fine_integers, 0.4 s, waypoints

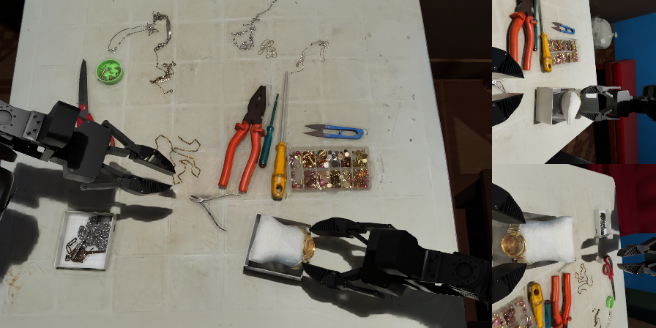R 262 -38 82, 21 82 -53, 97 -24 1, 49. L 359 191 131, -18 -85 -50, -98 20 0, 18. Camera 155 12 877, 29 7 -95, 2 -100 -6
26159,-3763,8155,-18259,-14360,-10197,4876,35929,19070,13142,13926,-17118,7968,1849

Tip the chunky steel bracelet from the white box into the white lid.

25069,-7746,10790,-18253,-14338,-10132,5039,35932,19051,13134,13833,-17110,7956,2032
